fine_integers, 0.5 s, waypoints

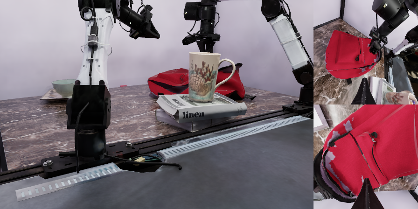R 361 -213 173, 1 6 -100, 100 -3 1, 0. L 384 5 258, -3 -87 -49, -83 -25 50, 0. Camera -552 563 269, 83 -49 -25, -51 -86 -1
36050,-21345,17292,-22334,-21627,-789,0,38386,537,25814,18745,-10242,5586,0

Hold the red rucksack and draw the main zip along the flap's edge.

32902,-27147,18559,-19494,-23071,-2190,2800,38393,242,25787,18786,-10151,5646,0
